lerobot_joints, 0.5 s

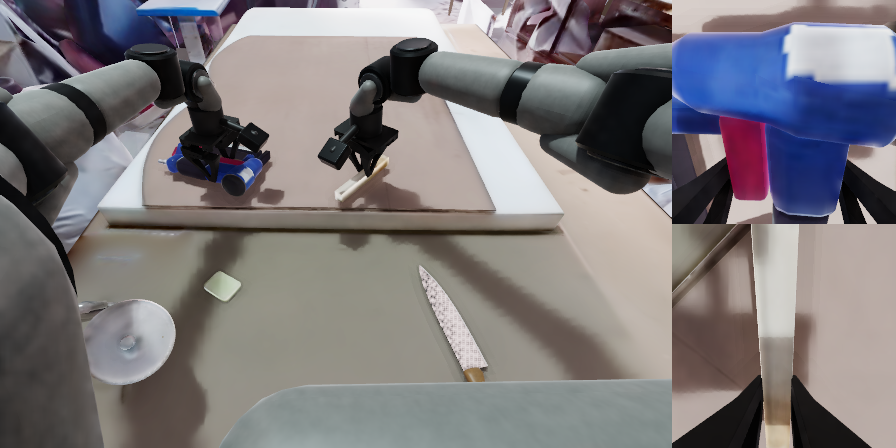R joints -68 8 -58 -58 -27 -11 -84, 603 -7 92, 3 -6 -100, 66 75 -2, 17. L joints -60 36 -45 -60 -26 -10 -84, 617 286 90, 1 5 -100, -95 33 1, 61. Torso joints 679. Base. Camera 64 61 492, 70 -1 -72, -2 -100 0
{"right_j1.pos": -67.6, "right_j2.pos": 8.5, "right_j3.pos": -58.1, "right_j4.pos": -57.9, "right_j5.pos": -27.0, "right_j6.pos": -11.3, "right_j7.pos": -83.5, "right_grip.pos": 18, "left_j1.pos": -60.1, "left_j2.pos": 35.7, "left_j3.pos": -45.0, "left_j4.pos": -60.2, "left_j5.pos": -25.5, "left_j6.pos": -9.7, "left_j7.pos": -83.7, "left_grip.pos": 67, "t1.pos": 679.4, "forward.pos": 0.0, "left.pos": 0.0, "turn_left.pos": 0.0}

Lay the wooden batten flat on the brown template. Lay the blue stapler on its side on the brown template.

{"right_j1.pos": -67.5, "right_j2.pos": 6.1, "right_j3.pos": -59.2, "right_j4.pos": -53.6, "right_j5.pos": -27.1, "right_j6.pos": -12.8, "right_j7.pos": -81.4, "right_grip.pos": 0, "left_j1.pos": -61.1, "left_j2.pos": 34.7, "left_j3.pos": -47.3, "left_j4.pos": -57.0, "left_j5.pos": -24.9, "left_j6.pos": -10.4, "left_j7.pos": -81.5, "left_grip.pos": 21, "t1.pos": 679.4, "forward.pos": -0.1, "left.pos": 0.0, "turn_left.pos": 0.0}
